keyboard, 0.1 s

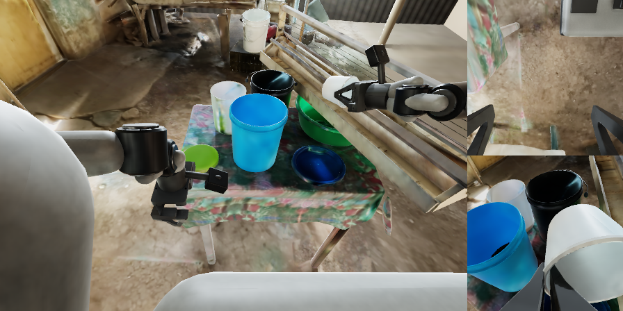R 282 330 546, -48 42 77, 87 16 46, 4. L -119 454 283, 0 100 0, -1 0 -100, 89. Base. Camera 625, 0 72 69, 100 0 0

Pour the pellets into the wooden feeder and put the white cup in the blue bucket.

R> a9 f4 w1 k3 q2 l2 x4
